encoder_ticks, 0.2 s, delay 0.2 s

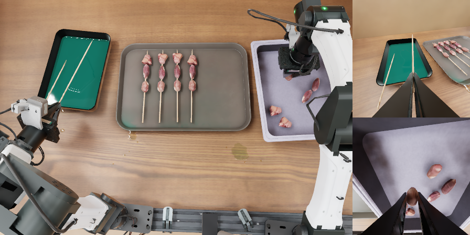R joints 6 139 123 -78 0 1, 453 -205 61, -6 0 -100, 7 -100 -1, 22. L joints 63 91 38 -8 62 57, 268 443 112, 89 -21 -40, -22 -98 2, 3. Camera 32 53 880, 29 7 -95, 11 -99 -4
2115,3626,3447,1162,2051,2064,22,2762,3080,2479,1961,2754,2692,3

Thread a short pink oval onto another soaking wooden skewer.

2192,3460,3283,1213,2050,1417,12,2562,3027,2438,1809,2815,2865,0
